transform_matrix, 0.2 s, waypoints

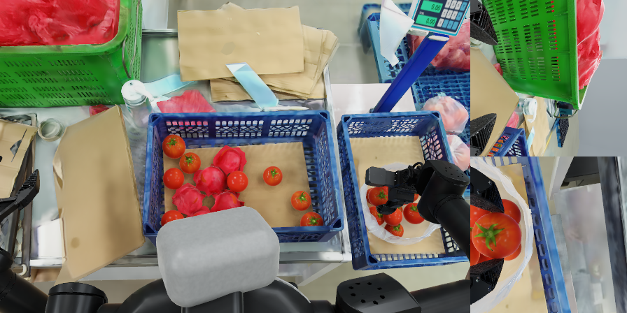R 385 -493 146, 11 13 -98, 98 -17 9, 64. L 377 455 509, 90 -34 -26, -35 -94 1, 92. Camera 12 -26 1397, 38 -1 -92, -2 -100 1
right matrix: 0.158 0.981 0.115 0.385 0.976 -0.173 0.129 -0.493 0.147 0.092 -0.985 0.146; gripper: 0.064
left matrix: 0.243 -0.354 0.903 0.377 -0.081 -0.935 -0.344 0.455 0.967 0.010 -0.256 0.509; gripper: 0.092

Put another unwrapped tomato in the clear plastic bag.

right matrix: 0.158 0.980 0.118 0.387 0.978 -0.172 0.121 -0.494 0.139 0.096 -0.986 0.130; gripper: 0.061
